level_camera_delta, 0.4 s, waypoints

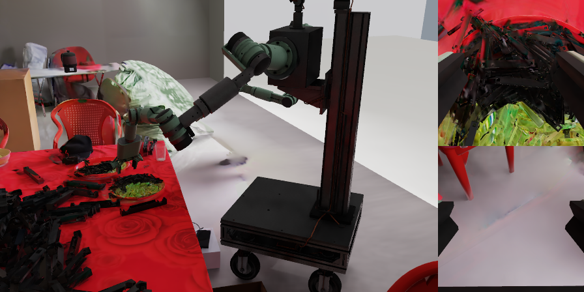R -125 777 2625, -69 66 30, 39 -1 92, 75. L -413 775 1824, -22 87 44, 83 -7 55, 63. Base. Camera 874, 0 34 94, 100 0 0

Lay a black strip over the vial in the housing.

R500500500500500500500 L491532513500500500501 B500500500
